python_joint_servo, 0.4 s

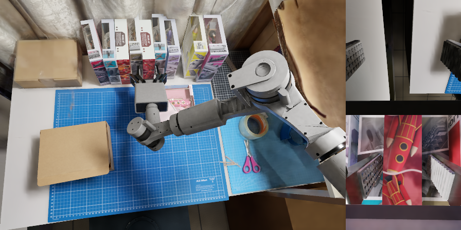R joints -11 100 -18 -67 20 77 -54, 608 -84 94, 88 -2 -47, 2 100 0, 55. L joints 43 92 -99 -107 -22 149 -29, 377 432 159, -1 -1 -100, 1 -100 1, 81. Camera 234 -42 775, 28 -16 -95, -12 -98 13
right.servo_j([-0.188, 1.742, -0.312, -1.170, 0.353, 1.343, -0.946])
right.gripper.move(0.055)
left.servo_j([0.746, 1.608, -1.728, -1.868, -0.387, 2.606, -0.504])
left.gripper.move(0.081)

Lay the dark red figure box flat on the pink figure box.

right.servo_j([-0.212, 1.724, -0.272, -1.188, 0.310, 1.359, -0.968])
right.gripper.move(0.048)
